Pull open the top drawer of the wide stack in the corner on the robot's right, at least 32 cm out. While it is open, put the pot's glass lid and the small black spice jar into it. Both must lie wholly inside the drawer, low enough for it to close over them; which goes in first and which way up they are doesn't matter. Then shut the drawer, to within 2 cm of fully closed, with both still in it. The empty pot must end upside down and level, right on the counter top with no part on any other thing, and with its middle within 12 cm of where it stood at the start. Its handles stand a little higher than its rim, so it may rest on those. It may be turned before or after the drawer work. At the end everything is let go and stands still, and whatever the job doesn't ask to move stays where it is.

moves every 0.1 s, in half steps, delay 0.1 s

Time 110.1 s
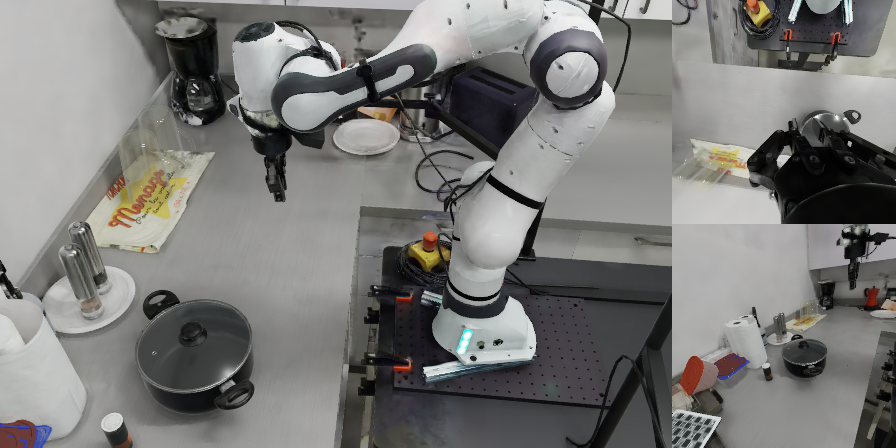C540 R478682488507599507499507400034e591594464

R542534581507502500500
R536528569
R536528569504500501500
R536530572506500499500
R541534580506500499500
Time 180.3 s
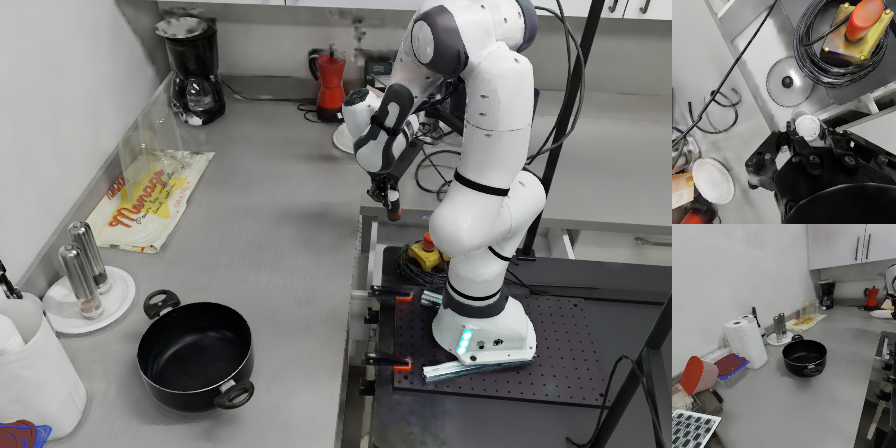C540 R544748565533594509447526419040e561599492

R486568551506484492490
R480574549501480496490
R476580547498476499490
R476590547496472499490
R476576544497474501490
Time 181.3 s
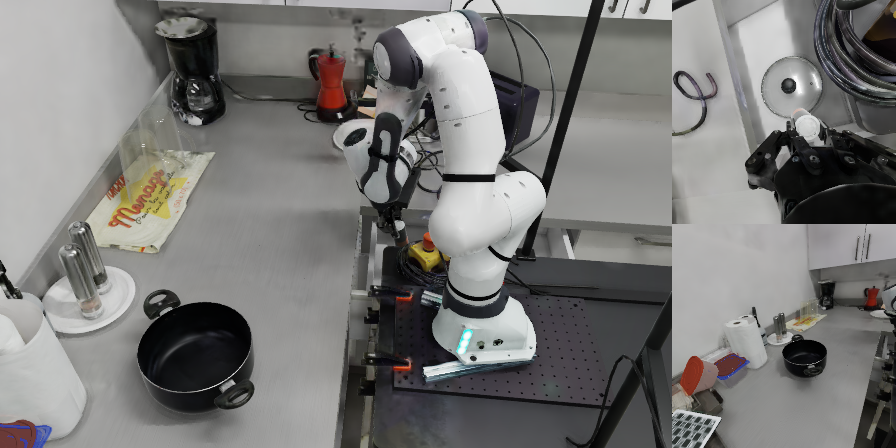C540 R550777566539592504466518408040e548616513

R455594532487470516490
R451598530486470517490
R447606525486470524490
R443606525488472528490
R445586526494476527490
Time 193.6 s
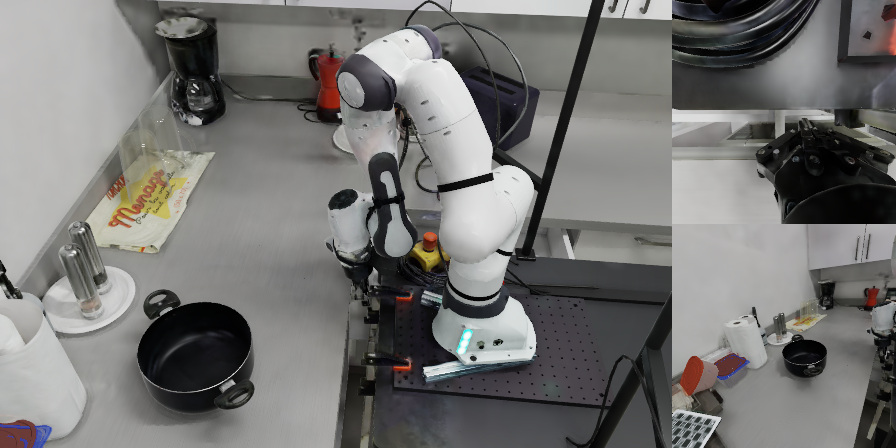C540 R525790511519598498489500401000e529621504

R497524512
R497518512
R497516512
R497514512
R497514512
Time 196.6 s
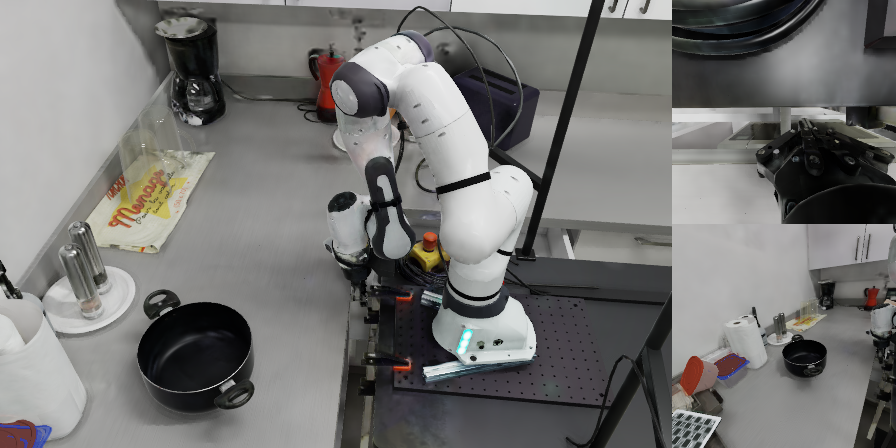C540 R524793514518598498488500401000e528624506

R509502559
R510504579
R514504603
R513504604
R515504618503500495500
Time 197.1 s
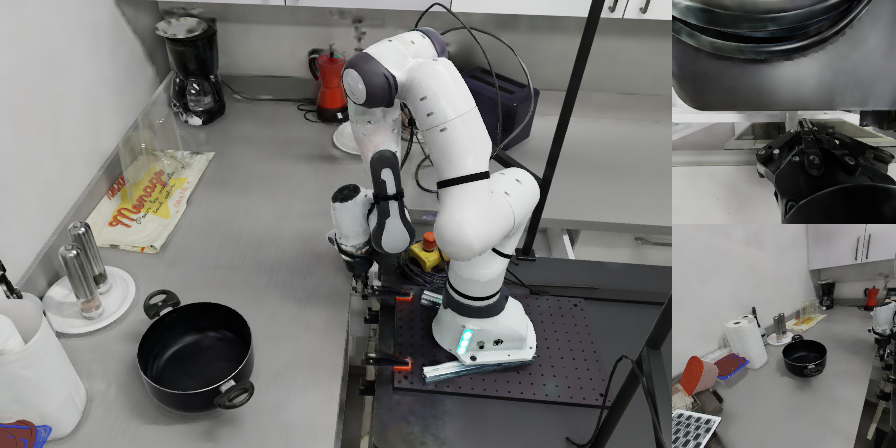C540 R525793522517598496489498401000e535624512

R517504626503500492500
R519504628502500494500
R514504598
R514504598
R513506597
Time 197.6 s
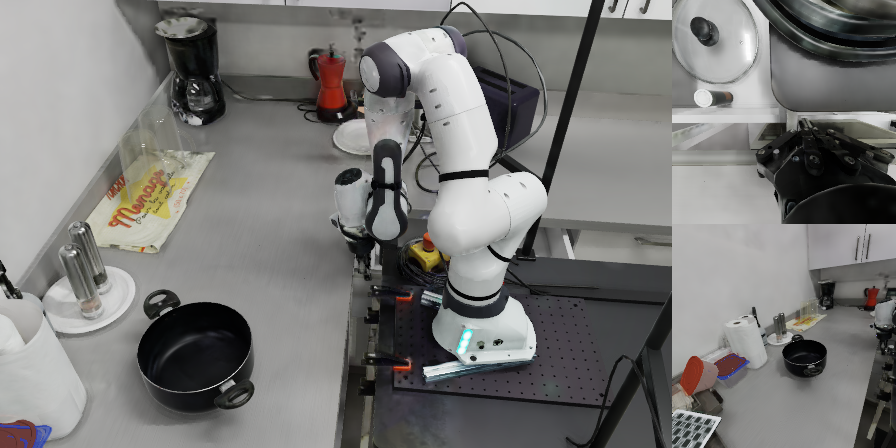C540 R528792540518598499489501401000e544624519

R510508600496498495500
R506510581496498495500
R519514584497496491500
R532516586497494486500
R541520590497492483500
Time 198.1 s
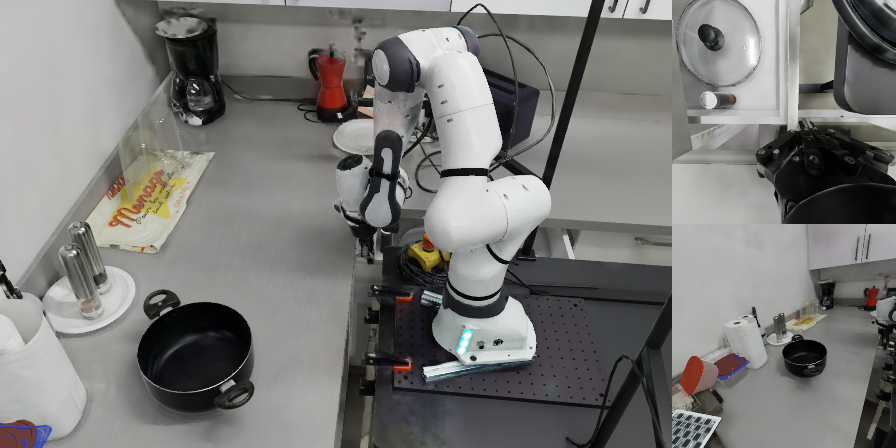C540 R531791554522598500491502400000e549624522

R533522570497494486500
R549522564496490481500
R569524555496486473500
R573524549497484472500
R580524550498482467500
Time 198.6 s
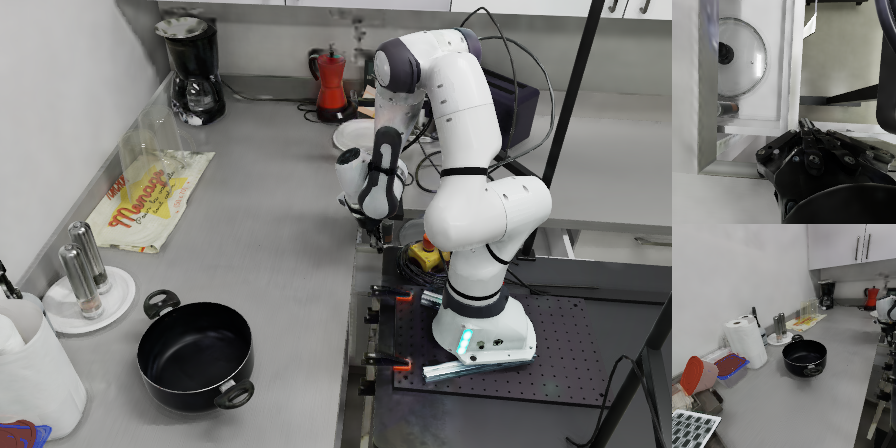C540 R541791564533594502497503400000e549626524

R585522553500478464500
R577522551499478466500
R571522556500472467500
R567524559500464467500
R556526561500456471500
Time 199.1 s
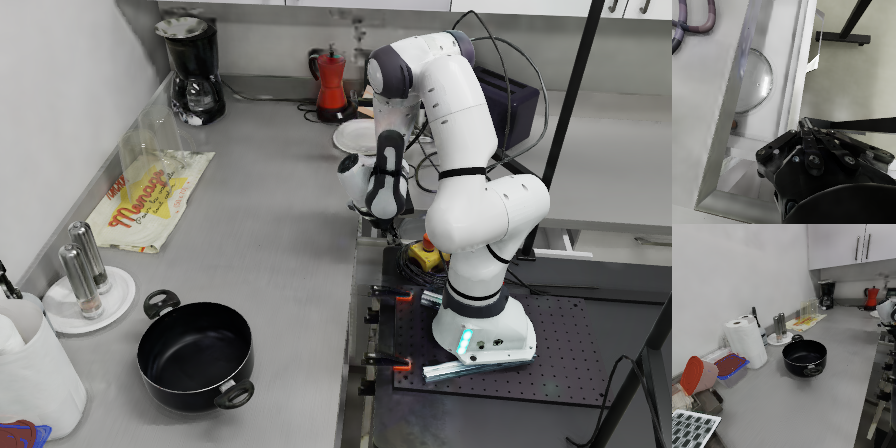C540 R554791570549587509511504401000e546629525

R547528560499450473500
R538530559498448474500e448554506
R534532558499448476500e446556505
R527534556498446477500
R523536556499446480500
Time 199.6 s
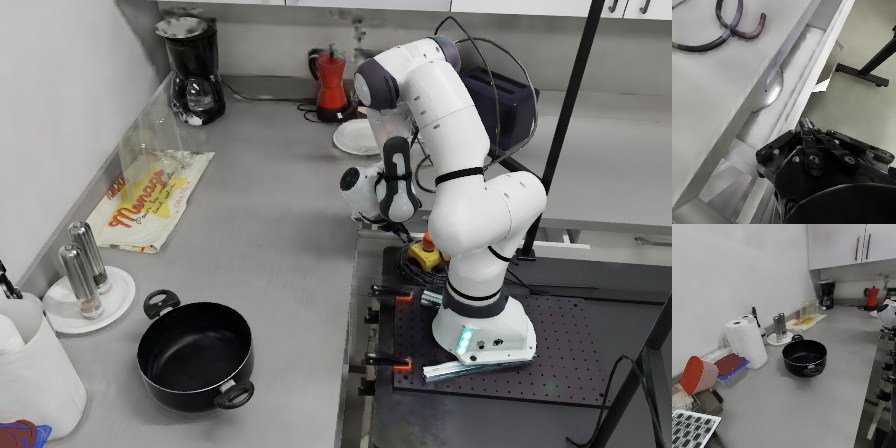C540 R562792578556579526542500409000e539634524

R517540554497448486500
R510542554498448489500
R504546553496448492500
R498548554494446494500
R494548553494446494500
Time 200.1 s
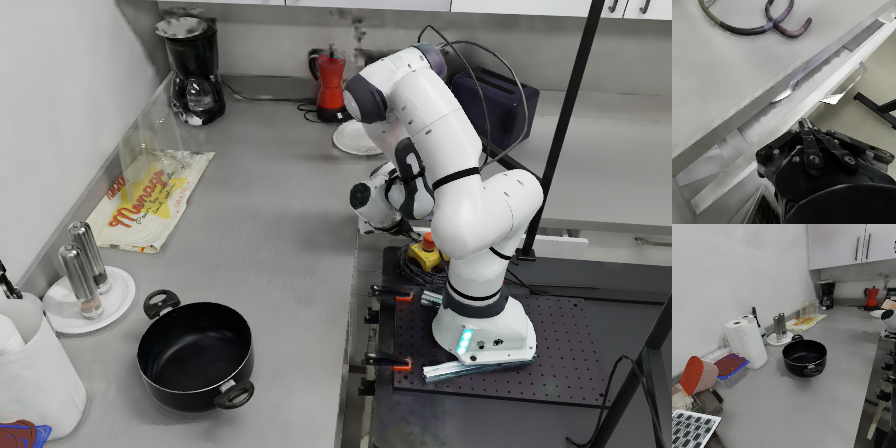C540 R565795585549575543570495429000e534639524

R491550554496446495500
R489550553495448497500
R487550552495448497500
R490550548494454498500
R491548547494458498500
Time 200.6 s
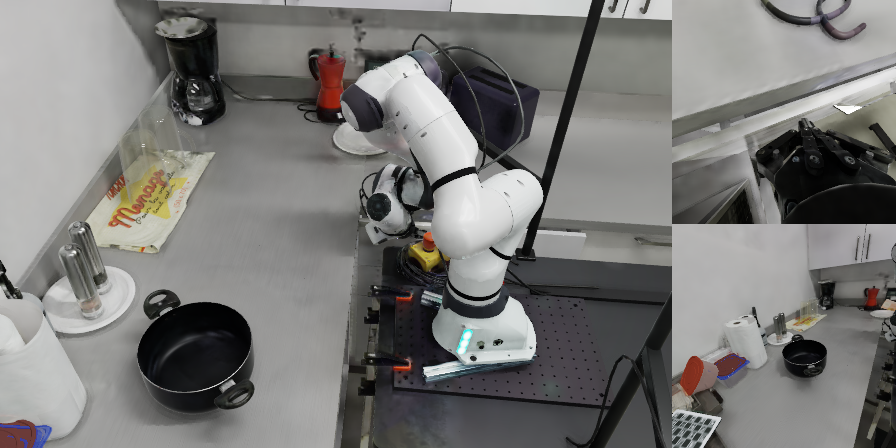C540 R565799591535575556590490458000e534645527

R491546549498468499500
R491544549500476500500
R490542548503482499500
R490538541504488501500
R488536536503490502500
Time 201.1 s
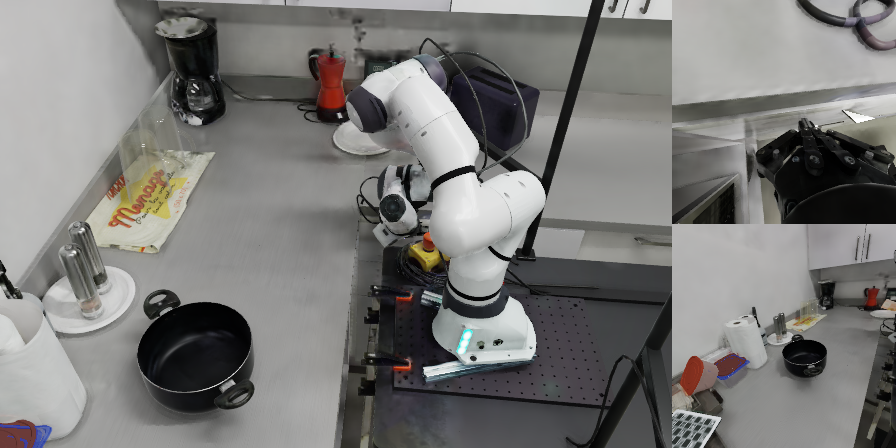C540 R565802597526576560596488473000e537648530

R490534534503492502500
R490534534503492502500
R490534534503494502500
R490534534503494502500
R491532528503496502500
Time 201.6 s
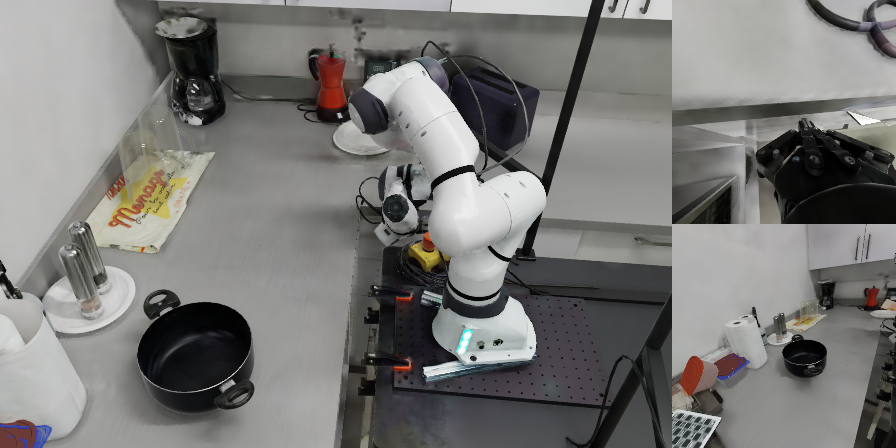C540 R564803600524576561597488477000e538649531

R492530523
R491528518
R490528515
R491528513
R494526513
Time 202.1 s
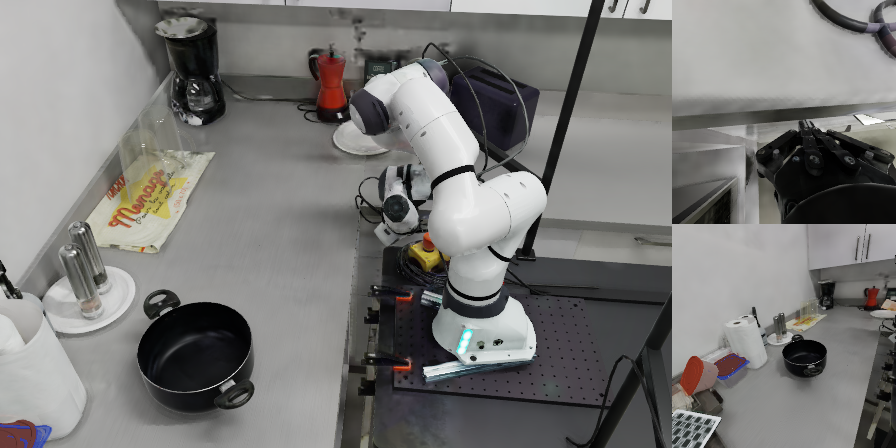C540 R564804601523575562597489478000e538651532

R497520512
R498514511
R499510509
R500506507
R499504504
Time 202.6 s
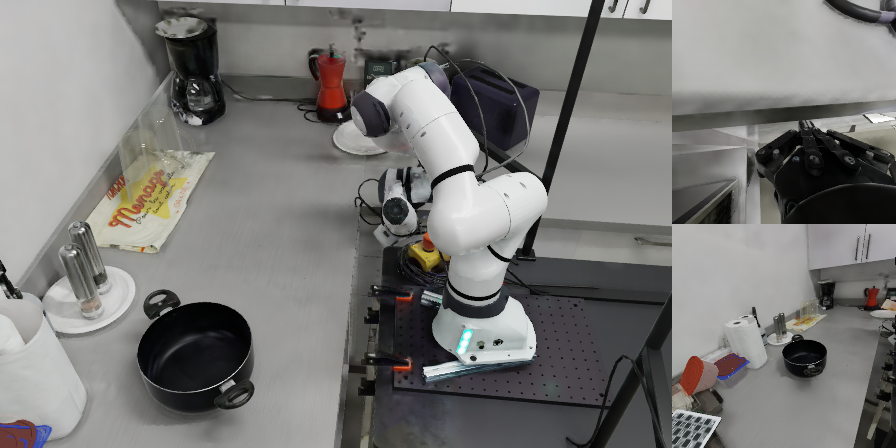C540 R563807603522575562597490478000e539653533

hold
hold
hold
hold
hold
R500490481498510499500
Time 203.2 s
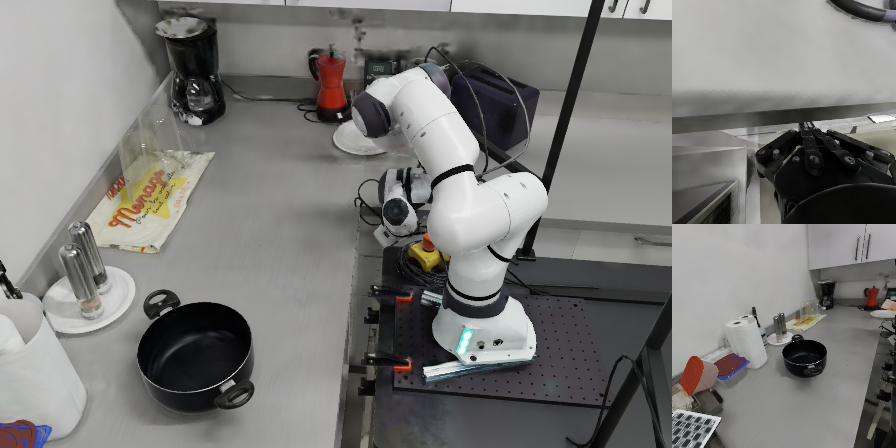C540 R563807603522575562597489478000e539653533

R501482462497520498500
R499468444494534498500
R495456427489542498500
R489444423487548498500
R485436428487552498500
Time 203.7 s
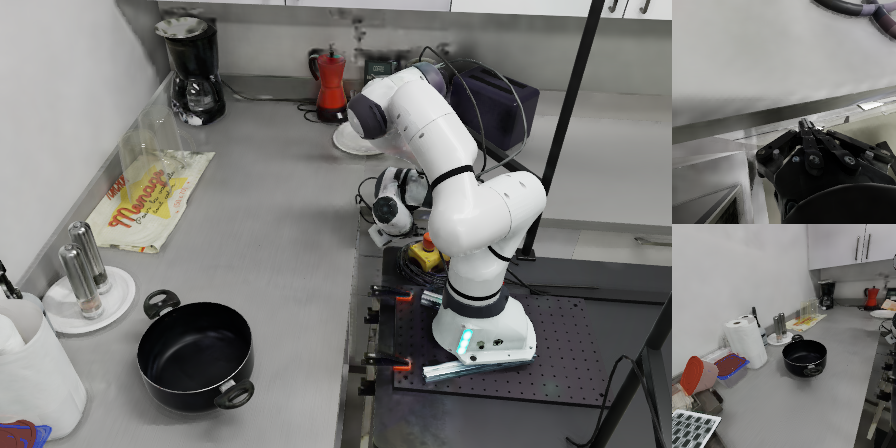C540 R564805598535576555591488460000e535651530

R484432434487552501500
R485434435489554502500
R485432435488554504500
R488428435488554507500
R477412437492554512500
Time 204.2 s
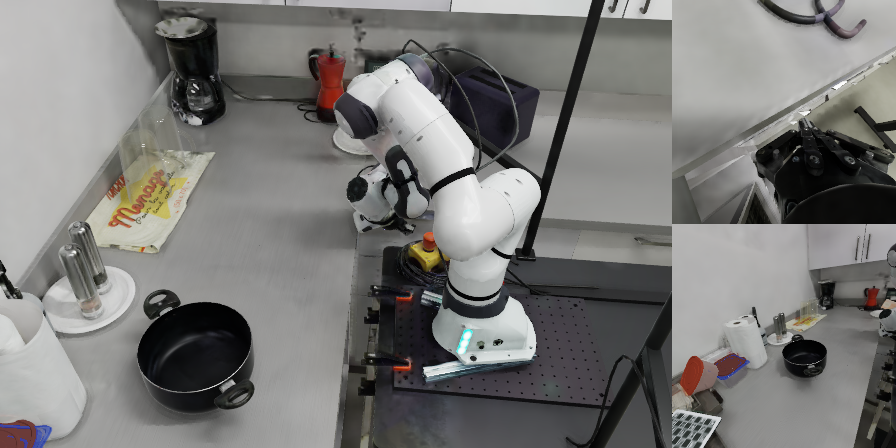C540 R560796593551578537573485433000e531643524

R465400436493554517500
R454390439495552523500
R450384438498552525500
R442376435498550528500
R438372430497548529500
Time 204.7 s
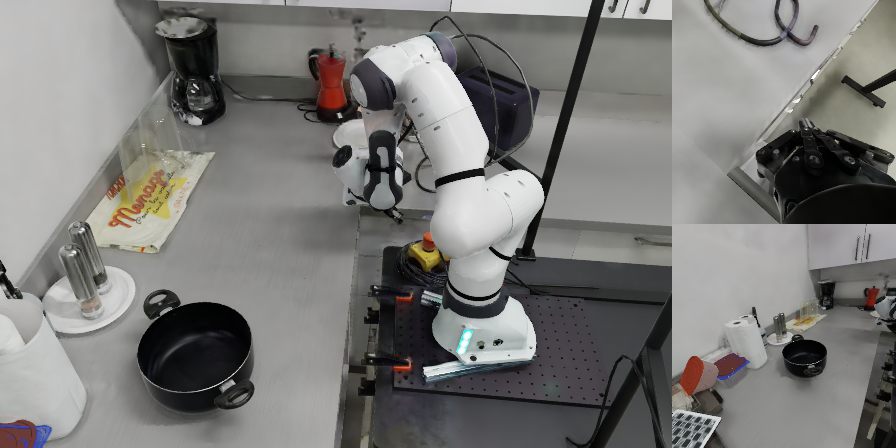C540 R551780588550584521549492413000e540627519

R428366424495542533540
R424364419492534533540
R420362414492526533540
R420364411492520533540
R419372401492518533540
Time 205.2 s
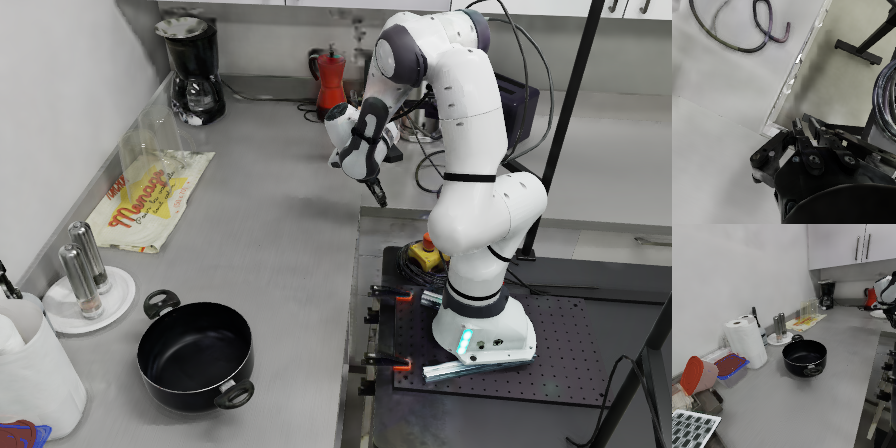C540 R535757581536593510531498405030e551610507

R419382394494516534540
R431408387496516528540
R444430386496518521540
R452448387495518518531
R470468408497516512522
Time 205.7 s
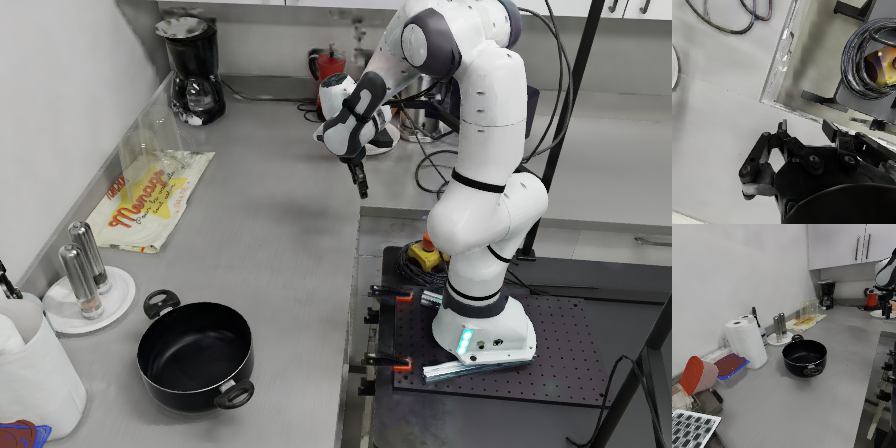C540 R520740568520598506523501403075e559600492

R471480406498518511513
R469488398499522509505
R460490387499524509500
R467492404499520509500
R469494402502520508500
